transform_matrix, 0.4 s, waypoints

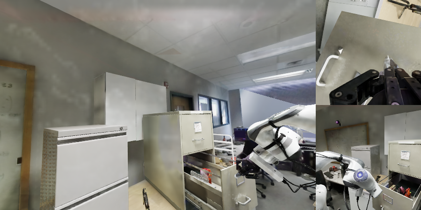R 314 -298 390, 67 11 -73, 68 29 67, 0. Camera 53 510 729, 74 -67 10, -67 -74 -3
matrix: -0.288 0.684 0.670 0.314 0.950 0.291 0.111 -0.298 -0.119 0.669 -0.734 0.390; gripper: 0.000

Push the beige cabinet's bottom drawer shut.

matrix: -0.296 0.690 0.661 0.342 0.948 0.295 0.117 -0.311 -0.115 0.661 -0.742 0.387
